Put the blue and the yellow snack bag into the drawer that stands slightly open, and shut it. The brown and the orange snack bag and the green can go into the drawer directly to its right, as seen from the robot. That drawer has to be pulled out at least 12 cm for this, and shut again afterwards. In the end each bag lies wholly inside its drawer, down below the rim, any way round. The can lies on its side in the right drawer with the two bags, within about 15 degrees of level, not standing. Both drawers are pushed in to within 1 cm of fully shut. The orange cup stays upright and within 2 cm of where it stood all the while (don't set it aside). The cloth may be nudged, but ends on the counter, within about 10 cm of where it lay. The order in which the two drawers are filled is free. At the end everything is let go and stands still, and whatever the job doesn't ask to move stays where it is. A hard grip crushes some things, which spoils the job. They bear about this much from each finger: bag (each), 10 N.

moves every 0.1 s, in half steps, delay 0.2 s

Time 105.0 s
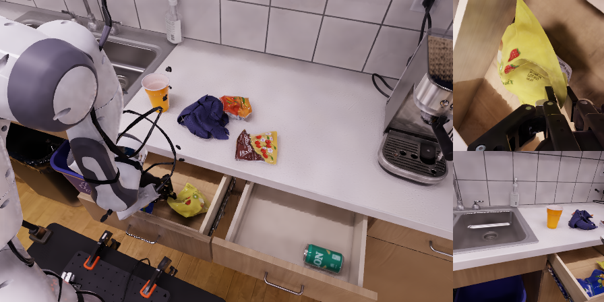C551 R457712374554583514420555475015e435552322

R500496500
R500496500
R500496500
R500496500
R500496500
R501496502
R501496502500500500519
R501498502500500500519
R500498500500500500516
R499500498500500500508
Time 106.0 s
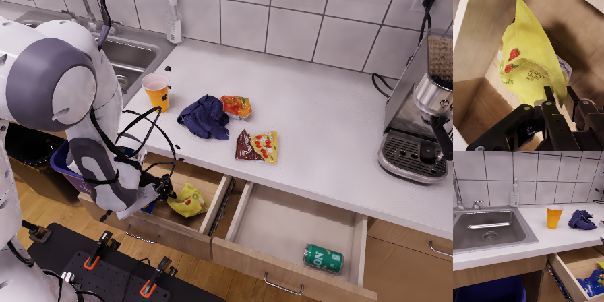C551 R457712374554583514421556476027e435552322

hold
hold
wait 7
R492492499
R482484496
R474468492
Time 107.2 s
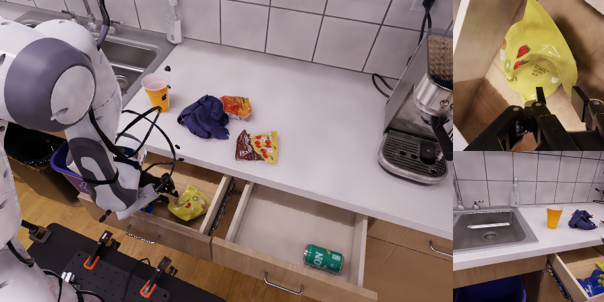C551 R457712374554583514421556475035e434551321

R468454486
R479438481498504497500
R488426477495508494500
R502414472492512493500
R509404468493514490500
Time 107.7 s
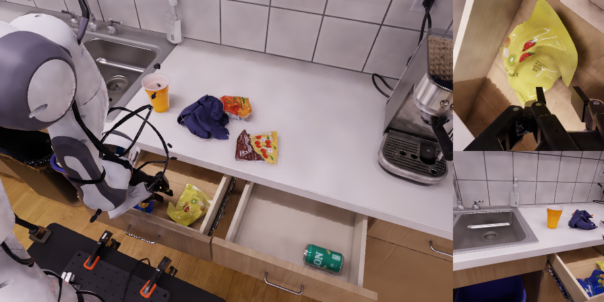C551 R454706371555582512420557479035e428548316

R513406471493514490500
R513412471493512490500
R511426475494508492500
R511438477494506492500
R508458484494502495500
